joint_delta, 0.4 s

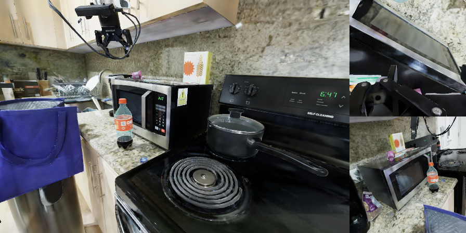R joints 1 4 15 -89 2 110 -18, 630 182 389, 24 12 -96, -56 83 -4, 88. Camera 325 -461 329, 70 65 -29, 69 -72 5

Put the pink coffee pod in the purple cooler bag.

R498632504682529478413500
